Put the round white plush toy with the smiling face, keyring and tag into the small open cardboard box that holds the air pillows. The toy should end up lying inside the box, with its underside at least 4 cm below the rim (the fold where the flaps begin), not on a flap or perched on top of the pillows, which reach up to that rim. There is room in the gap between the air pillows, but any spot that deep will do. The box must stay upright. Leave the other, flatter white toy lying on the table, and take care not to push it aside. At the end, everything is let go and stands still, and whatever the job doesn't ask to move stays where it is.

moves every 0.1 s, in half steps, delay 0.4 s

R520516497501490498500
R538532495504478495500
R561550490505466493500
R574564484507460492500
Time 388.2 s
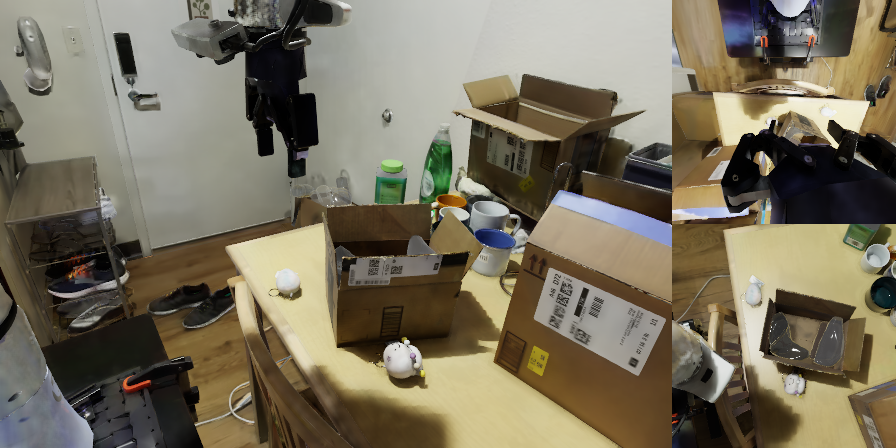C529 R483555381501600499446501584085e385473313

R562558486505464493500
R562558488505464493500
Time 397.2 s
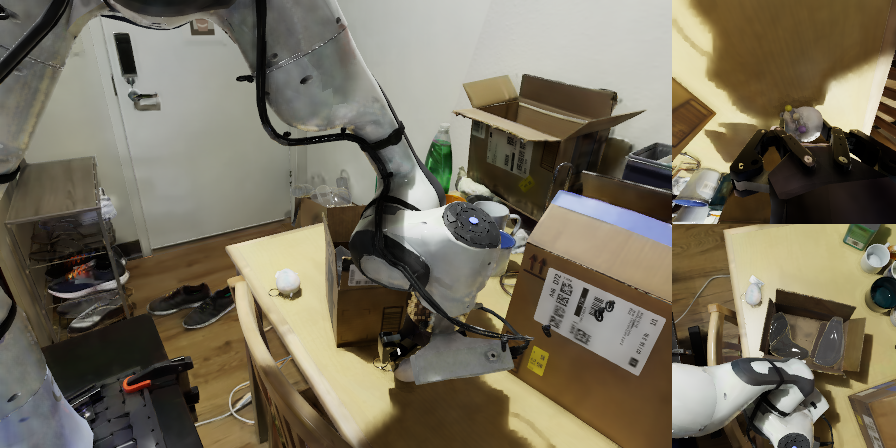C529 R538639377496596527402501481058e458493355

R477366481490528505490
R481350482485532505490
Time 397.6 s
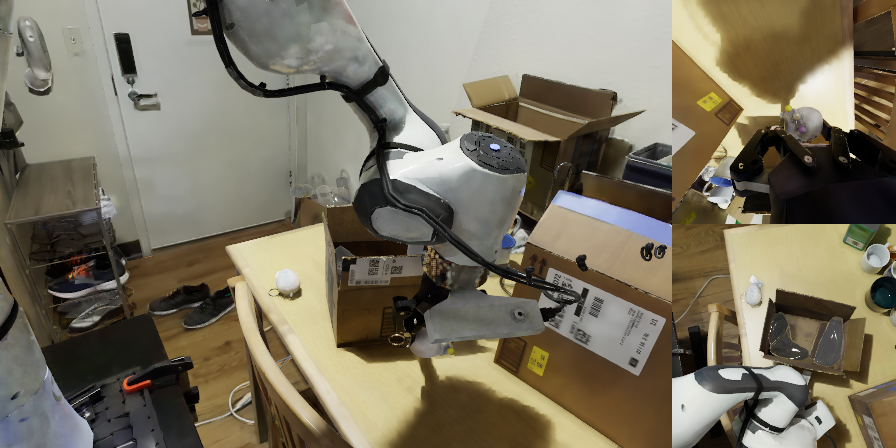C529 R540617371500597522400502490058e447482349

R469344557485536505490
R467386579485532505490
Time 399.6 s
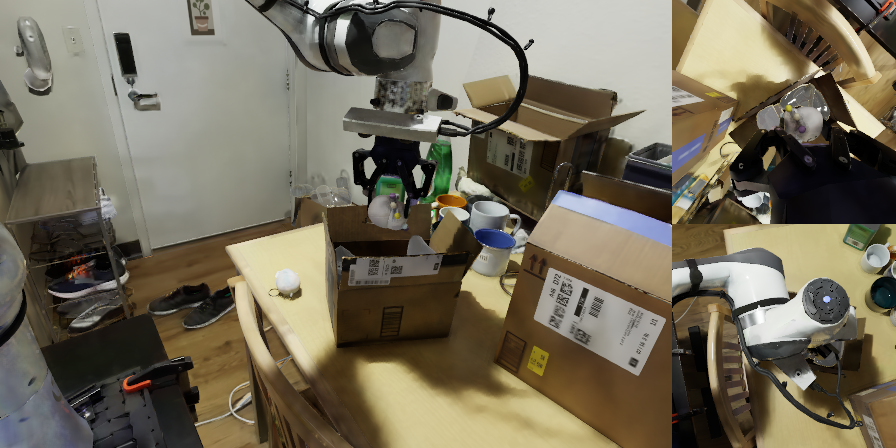C529 R526586412496600491409500541058e434478355

R499496521496508505490
R496498522496506505490
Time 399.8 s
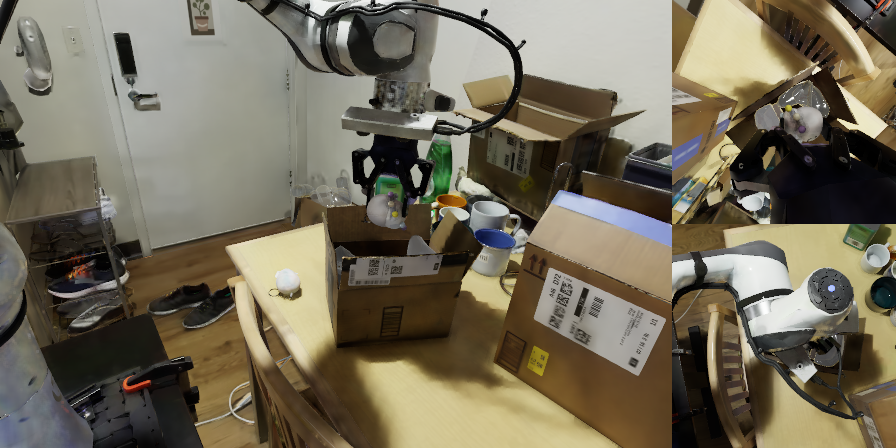C529 R525587414496599490410501543058e435479357

R496498524497506503490
R495500526499506504490
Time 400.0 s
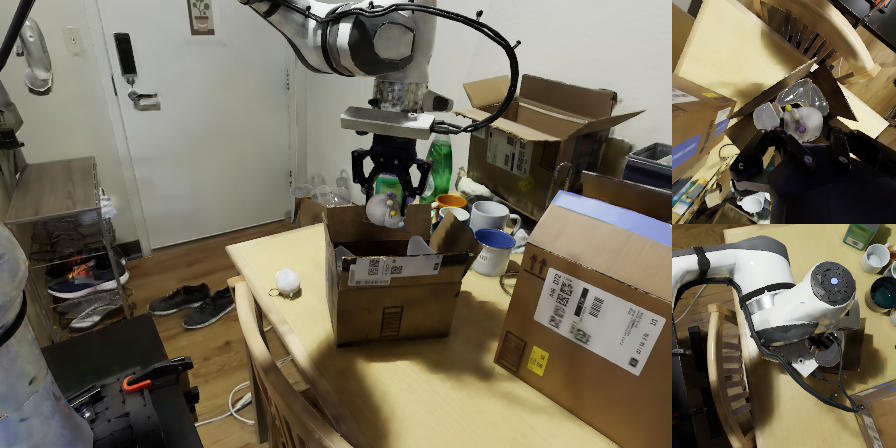C529 R525587416496599489410501543058e435480358

R496498522499506504490
R498494518499506504490
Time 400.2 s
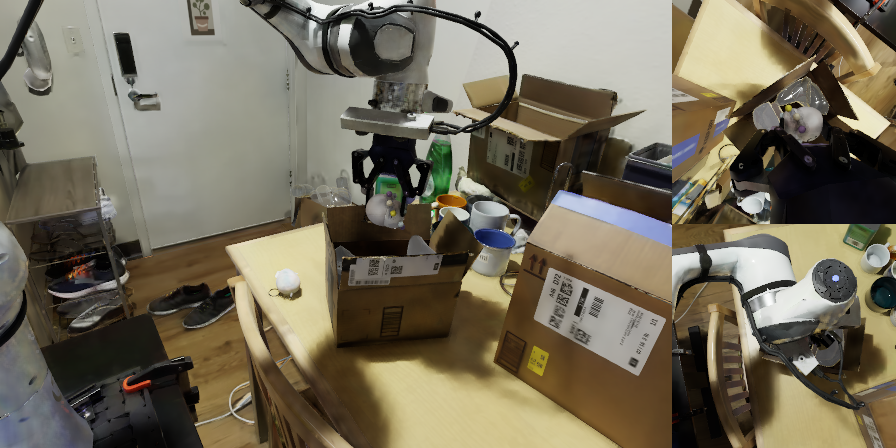C529 R525588417496599488410501544058e436480359

R501492515499506504490
R500490513499506504490
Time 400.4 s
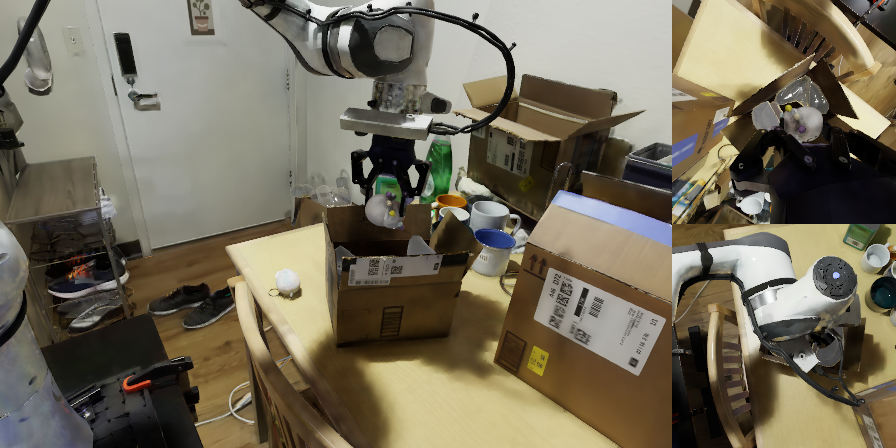C529 R525588418495599488410501544058e436481360

R500490513499506504490
R498490512499506504490
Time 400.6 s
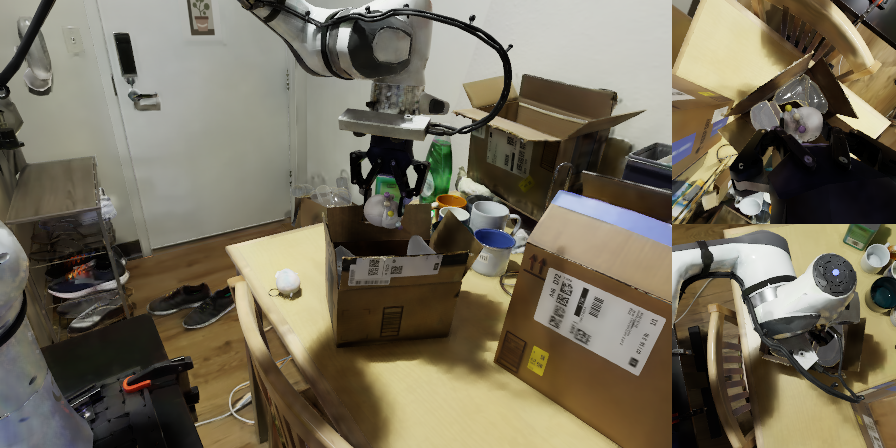C529 R525589418495599488410501544058e436481360

R498492510
R500496506
